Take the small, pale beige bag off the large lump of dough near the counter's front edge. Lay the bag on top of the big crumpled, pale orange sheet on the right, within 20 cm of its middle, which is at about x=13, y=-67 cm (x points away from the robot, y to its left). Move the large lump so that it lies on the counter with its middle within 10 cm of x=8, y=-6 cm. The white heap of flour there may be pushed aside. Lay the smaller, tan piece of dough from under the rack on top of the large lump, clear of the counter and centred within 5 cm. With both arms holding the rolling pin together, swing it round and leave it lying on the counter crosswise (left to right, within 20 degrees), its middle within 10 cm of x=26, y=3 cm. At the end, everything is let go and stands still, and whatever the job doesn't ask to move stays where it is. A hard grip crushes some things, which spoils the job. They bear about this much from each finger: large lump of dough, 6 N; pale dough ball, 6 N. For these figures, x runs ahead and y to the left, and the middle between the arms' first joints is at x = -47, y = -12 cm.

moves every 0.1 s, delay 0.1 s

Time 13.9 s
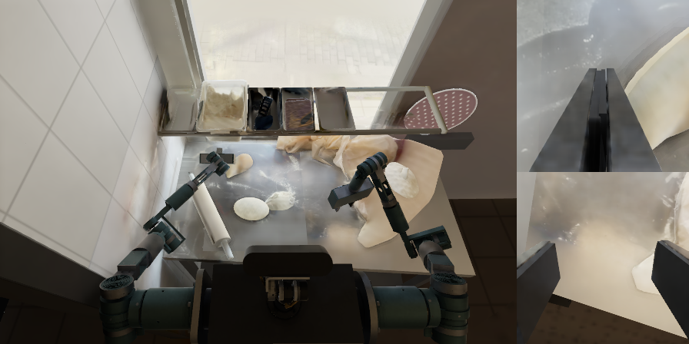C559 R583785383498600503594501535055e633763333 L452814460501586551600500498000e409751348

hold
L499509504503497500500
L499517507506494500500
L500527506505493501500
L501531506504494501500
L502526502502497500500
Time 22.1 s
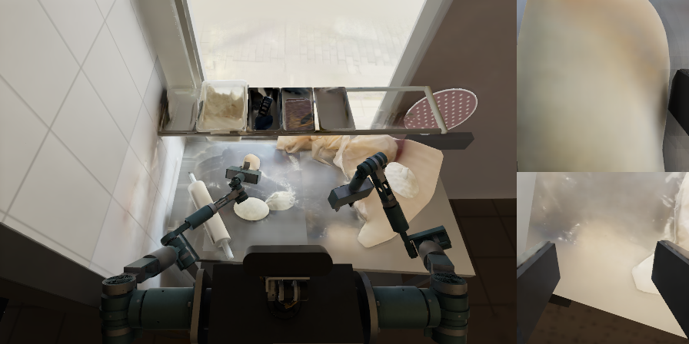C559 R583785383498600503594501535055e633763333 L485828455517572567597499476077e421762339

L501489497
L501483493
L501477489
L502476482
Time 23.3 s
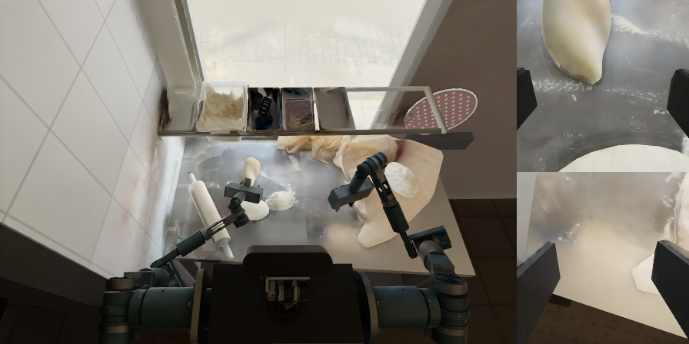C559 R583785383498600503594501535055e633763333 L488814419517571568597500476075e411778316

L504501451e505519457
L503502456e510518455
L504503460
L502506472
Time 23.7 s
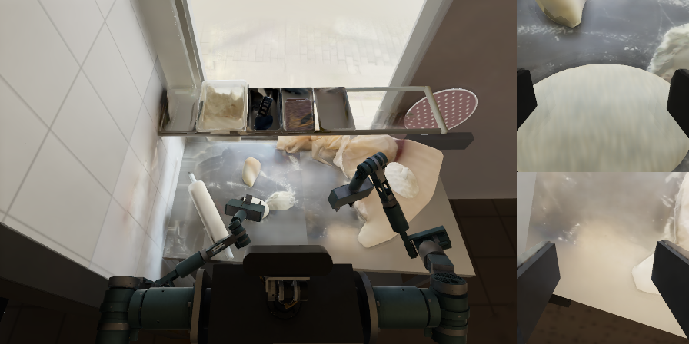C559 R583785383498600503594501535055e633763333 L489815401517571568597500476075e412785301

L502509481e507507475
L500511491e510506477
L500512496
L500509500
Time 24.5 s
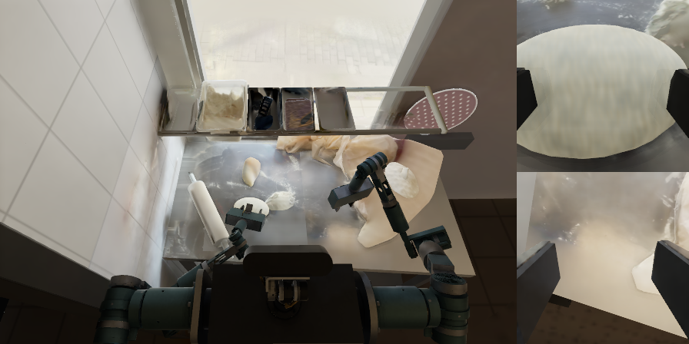C559 R583785383498600503594501535055e633763333 L490820396518571568597500475075e414787291

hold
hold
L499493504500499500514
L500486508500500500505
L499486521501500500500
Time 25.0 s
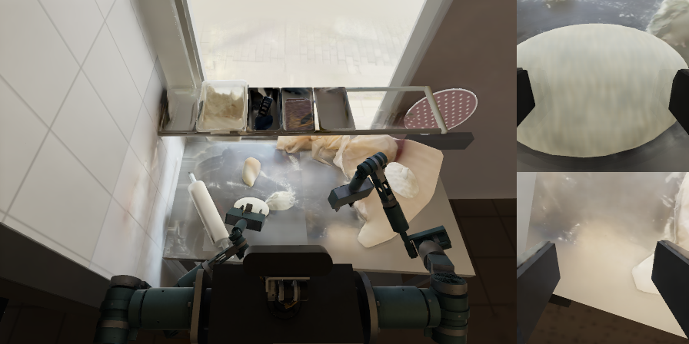C559 R583785383498600503594501535055e633763333 L489818397517572568597500476080e416787293

L498488532503499500500
L496495548505499500500
L496501559505499499500
L494502564505498499500
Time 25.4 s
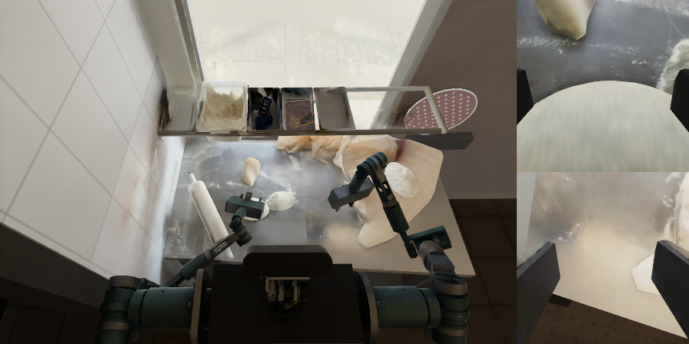C559 R583785383498600503594501535055e633763333 L488816416517568572597500476080e418784303

L494502564506498499500
L495502556505498500500
L495502548504498500500e502483535
L497500533503499500500e497486527
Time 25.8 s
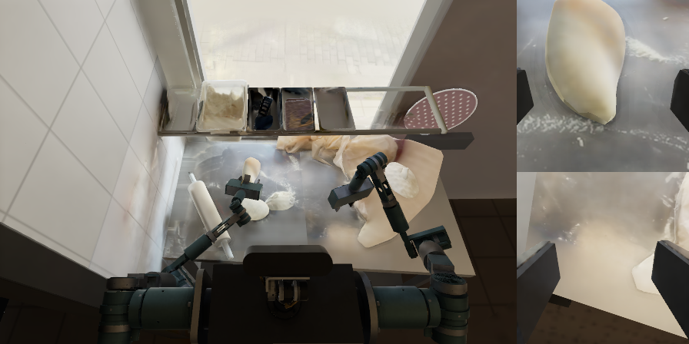C559 R583785383498600503594501535055e633763333 L487818439516562577598500480080e420779316

L497499521
L500499510
L500499503
hold
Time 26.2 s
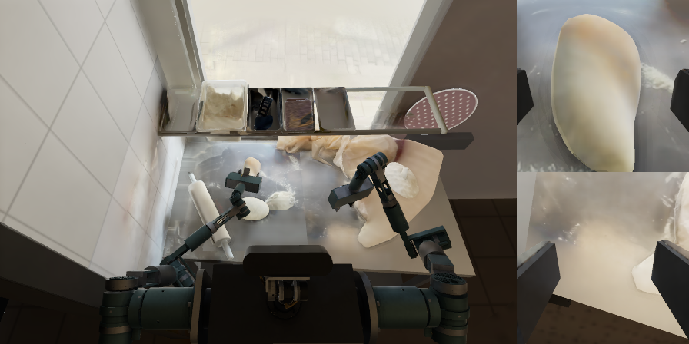C559 R583785383498600503594501535055e633763333 L486818444515561577598501480080e420775322

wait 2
L500504503501500499500
L499509505
L498516506
L499521508
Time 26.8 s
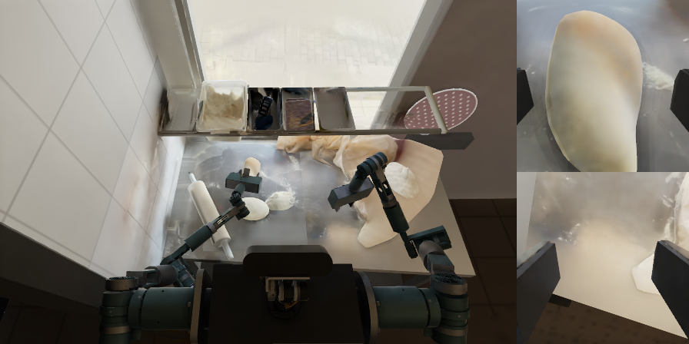C559 R583785383498600503594501535055e633763333 L486822446516561578598500479080e420775322

L500519506e498495509
L500516504e496495509
L500510507
L502505510
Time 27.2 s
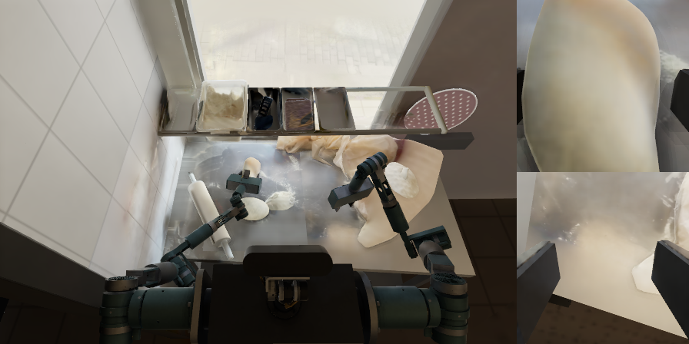C559 R583785383498600503594501535055e633763333 L486828449516560578598500480080e421773326

L502501511
L501501509
L501501508e498492511
L501501507e497492512
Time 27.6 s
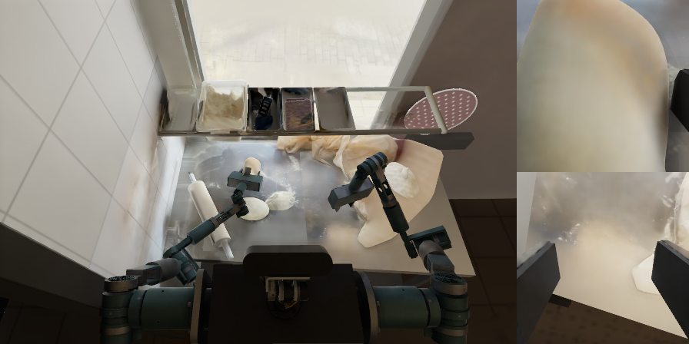C559 R583785383498600503594501535055e633763333 L487828453516560578598500480080e423771329

L500500504
hold
hold
hold
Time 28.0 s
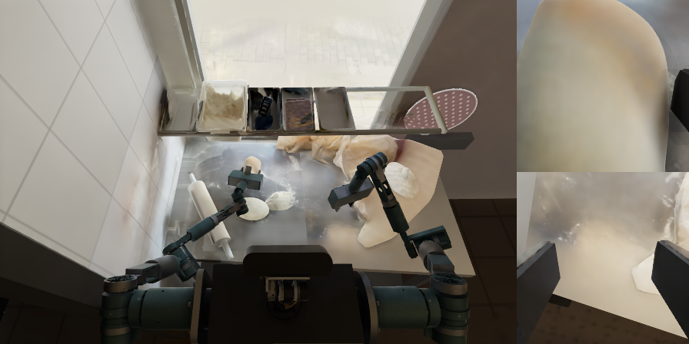C559 R583785383498600503594501535055e633763333 L487828454516560578598500480080e422769331

L500500500500501500495
L500500500500501500495
hold
hold
hold
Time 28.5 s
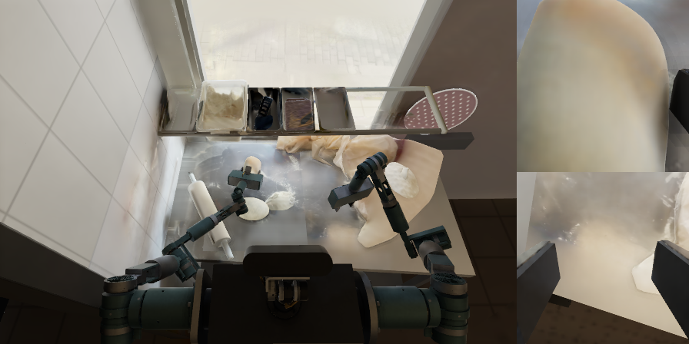C559 R583785383498600503594501535055e633763333 L487828454517560578598500479079e422769331

L500500500500500500507
L500499500
hold
L500497500
L500496500
L499494500
L500493500e493497505
L501493500e493496505
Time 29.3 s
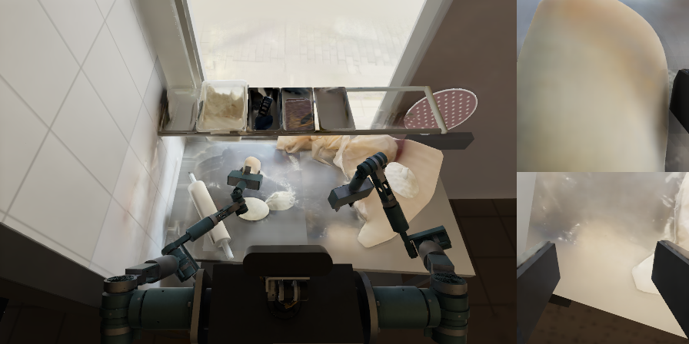C559 R583785383498600503594501535055e633763333 L487827453517561577598500479079e421769331

L500492501
L500493501
L500495501
L500497500
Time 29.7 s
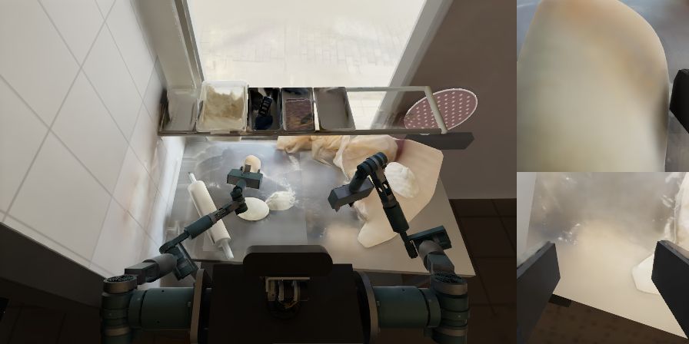C559 R583785383498600503594501535055e633763333 L487825453517561577598499479079e419768332

hold
hold
hold
L501495498
L501491496
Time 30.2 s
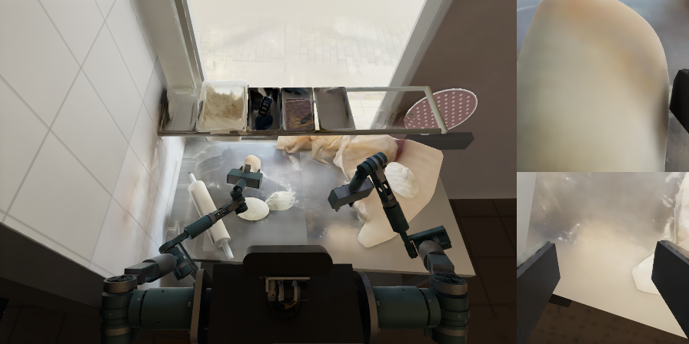C559 R583785383498600503594501535055e633763333 L487824453516561577598500480079e418768332

L501484492
L501478489
L502478483
L502481477
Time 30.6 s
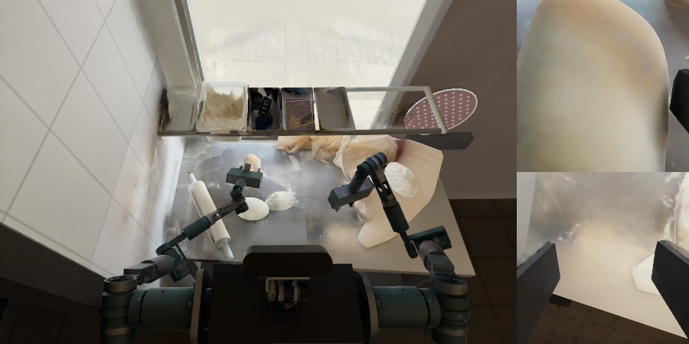C559 R583785383498600503594501535055e633763333 L487815449517561578598500480079e415770329

L502489468
L503495461e497521468
L503500455e500524461
L503502452
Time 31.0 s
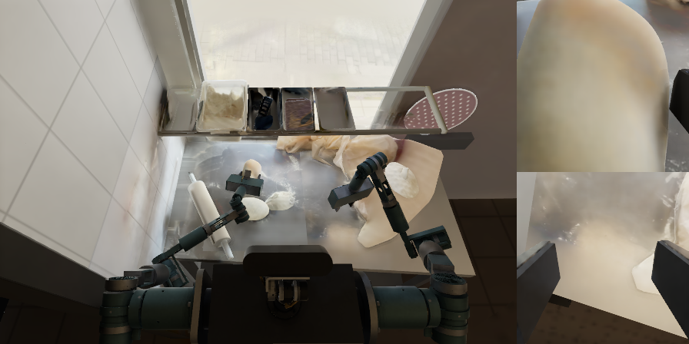C559 R583785383498600503594501535055e633763333 L488813433516561578598500480079e412776320

L503502452
L503502452
L503501453e503516457
L503501454e507516453
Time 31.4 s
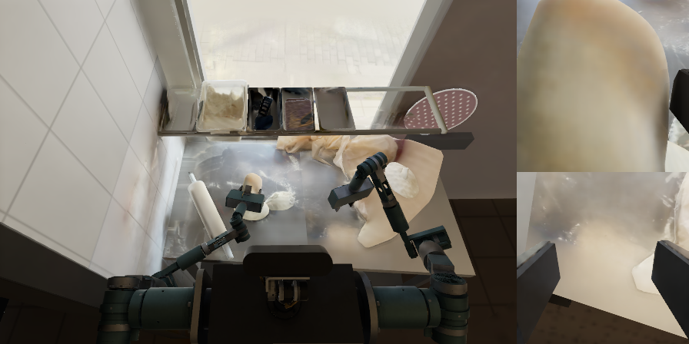C559 R583785383498600503594501535055e633763333 L489812414517560578598501479079e411783305

L503504459
L502505466
L502507478
L501511487e509505475
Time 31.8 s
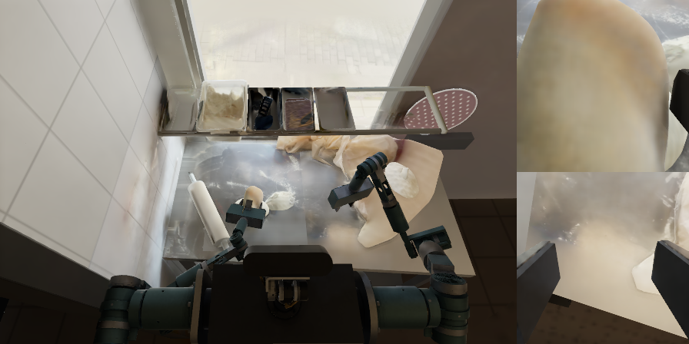C559 R583785383498600503594501535055e633763333 L490815400517561577598500479079e412787292

L500512494e512504477
L500513497
L499509500
L500507500
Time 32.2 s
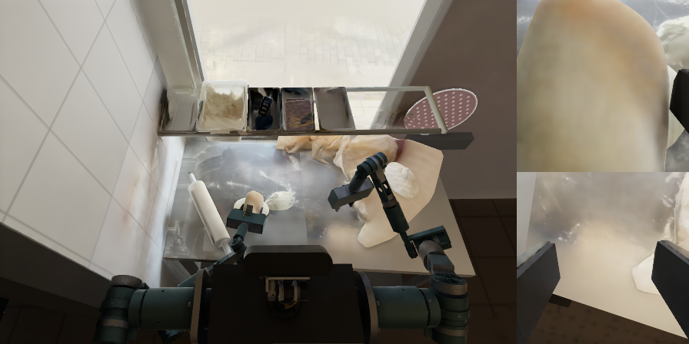C559 R583785383498600503594501535055e633763333 L490819398517561577598500479079e414788286

L500504500e505501493
Le505501493
hold
hold
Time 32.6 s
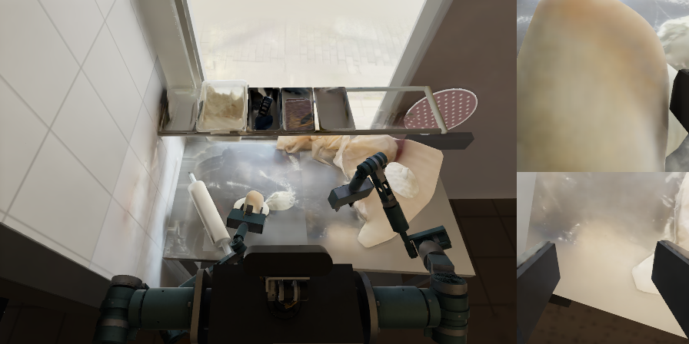C559 R583785383498600503594501535055e633763333 L490819399517561578598500479079e415788285

hold
L500500500500500500514
hold
hold
hold
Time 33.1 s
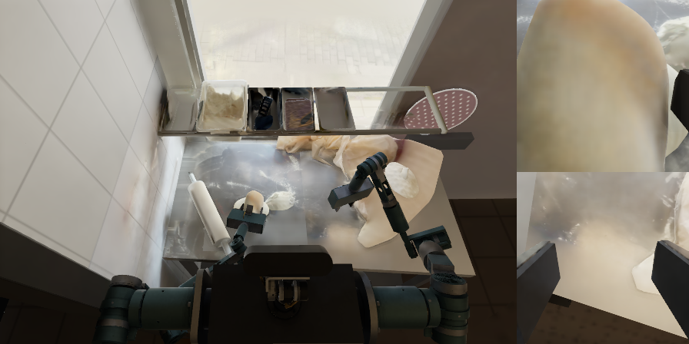C559 R582785383498600503594501535055e632764333 L490819398517561578598500479080e415788284

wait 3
R492501498500500501500 L499497496
R483503495500501503500 L498494493
R465508490501501507500 L498483490
R450511485502500510500 L498474489
R441513481502500511500 L493468498e505500495
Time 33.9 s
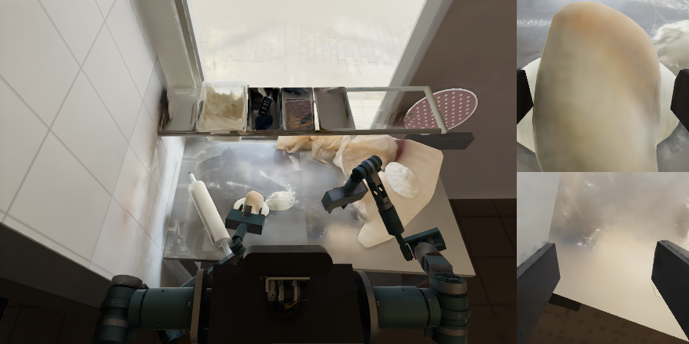C559 R569788380489599505594509534055e627767330 L489813395516560578598500479080e415788284

R438514481502501512500 L488466507e504500502
R438514480501500512500 L475464522499497500500
R438513480501500512500 L466463533498495501500
R438513480501501512500 L456472538494487502475
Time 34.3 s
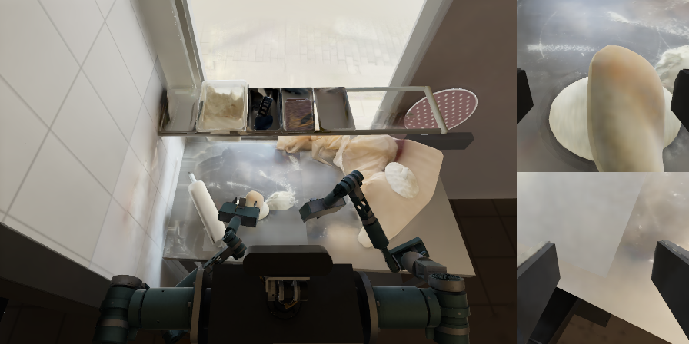C559 R543794372472596508591524533055e616774321 L479799402513563577598501482080e418787290

R438513479501501512500 L449485537490481504475
R439514478502500513500 L450493533489478505490e514486550
R439514477502500513500 L453496531489478505500e508482553
R440515475501501513500 L452497531489478505500
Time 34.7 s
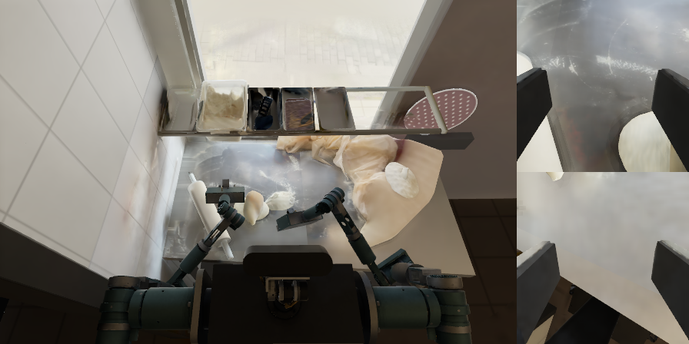C559 R514800363452587513584542533055e606780307 L455796417483576563598509517057e423780310

R440514474501501514500 L452497530489477505500
R442515472502501515500 L450502531488479505500e499470552
R442516470502501516500 L447505532489480504500e488466553
R450515471501500515500e496505468 L448510529494487504500
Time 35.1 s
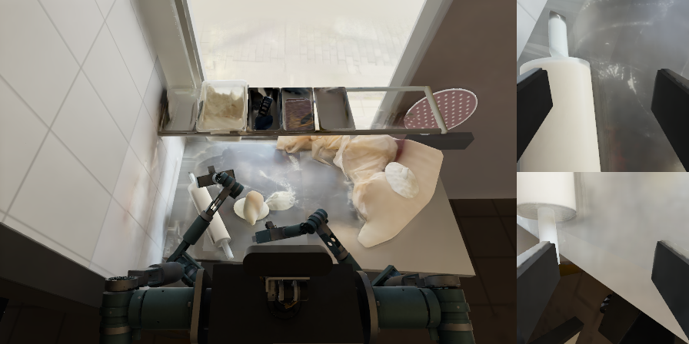C559 R492805354436575516575557533055e601784294 L436798428463583542589519541057e424772326

R457514475501500513500e498503474 L456518524497494502500
R472510483501500508500 L469516515
R483507489500500505500 L481511508e482497504
R492502495 L492505504e487498503
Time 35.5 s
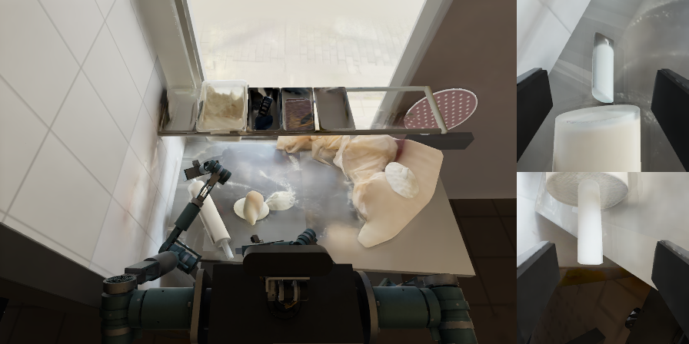C559 R479809346426565517566567534055e600785285 L423805435460584538587521545057e418767333

R498501498 L496501501
hold
hold
R492504501 L497509502
R484509503 L494518505
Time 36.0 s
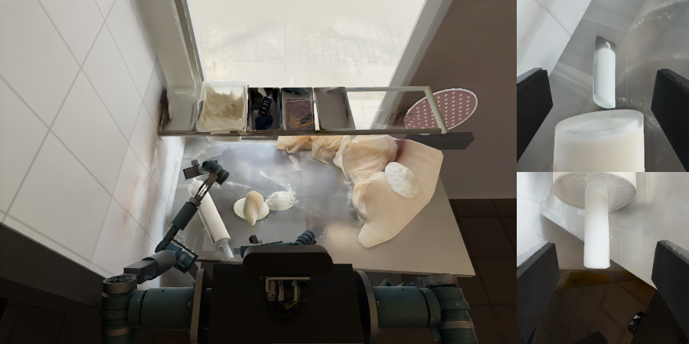C559 R477810346425564517566567534055e598784285 L422806436460583538587521545057e416767333

R476514505501501500500 L490528507499500502500
R470518506 L487536508
R475516504e486495513 L488530508
R481513504e492496516 L490521507
